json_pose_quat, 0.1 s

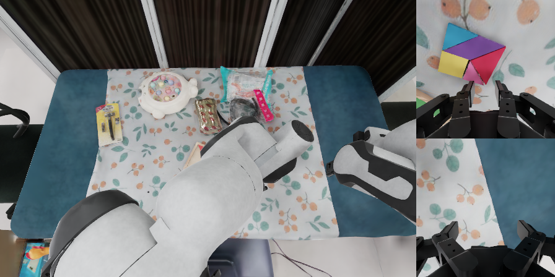R 402 -452 132, 0 0 -100, -28 -96 0, 85. L 420 -153 32, -15 32 -93, -91 -41 0, 31. Camera 226 -21 840, 41 -1 -91, -2 -100 0
{"right": {"position": [0.402, -0.452, 0.132], "rotation": [0.001, -0.990, 0.141, 0.000], "gripper": 0.085}, "left": {"position": [0.420, -0.153, 0.032], "rotation": [0.096, -0.826, 0.534, 0.153], "gripper": 0.031}}

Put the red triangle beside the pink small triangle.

{"right": {"position": [0.402, -0.451, 0.132]}, "left": {"position": [0.420, -0.153, 0.055], "gripper": 0.072}}
